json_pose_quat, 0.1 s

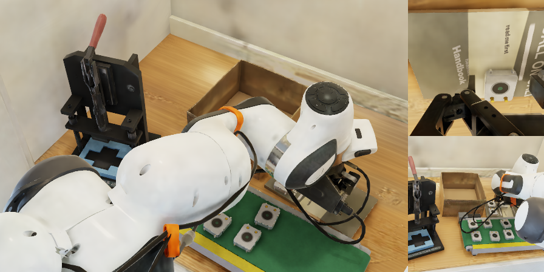R 834 -190 27, 30 -2 -95, 6 100 0, 67. Camera 149 -369 899, 54 40 -74, 59 -81 0
{"arm": {"position": [0.834, -0.190, 0.027], "rotation": [0.153, 0.032, 0.988, -0.003], "gripper": 0.067}}

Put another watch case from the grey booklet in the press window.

{"arm": {"position": [0.836, -0.192, 0.028], "rotation": [0.154, 0.035, 0.987, -0.005], "gripper": 0.068}}
